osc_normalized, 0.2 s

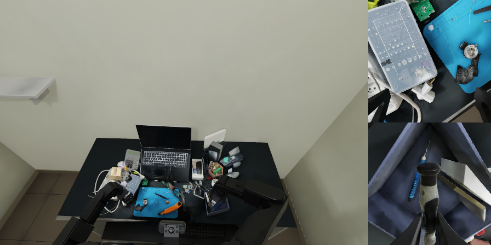R 383 -235 94, 1 1 -100, 55 84 2, 17. L 378 354 131, 27 -20 -94, -60 -80 0, 99. Camera -55 -61 1257, 69 5 -72, 5 -100 -2

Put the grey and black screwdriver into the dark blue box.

[-0.002, -0.012, -0.146, -0.007, -0.003, -0.003, 1.00, 0.000, 0.000, 0.000, 0.000, 0.000, 0.000, -0.98]
